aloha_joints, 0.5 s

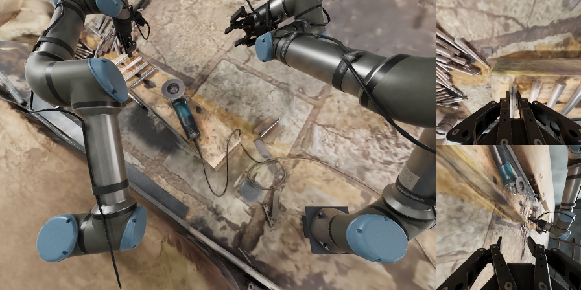R joints -65 -125 -82 -28 127 -133, 703 -57 342, 12 76 -64, 10 64 77, 60. L joints -83 -155 -30 -97 105 47, 820 453 154, -23 20 -95, -67 -74 0, 17. Camera 76 -5 873, 33 0 -94, 0 -100 0
[-1.453, -2.706, -0.527, -1.699, 1.830, 0.825, 0.20, -1.128, -2.186, -1.433, -0.495, 2.222, -2.322, 0.69]

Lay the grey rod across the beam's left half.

[-1.453, -2.703, -0.508, -1.721, 1.830, 0.825, 0.43, -1.128, -2.186, -1.433, -0.495, 2.222, -2.322, 0.69]
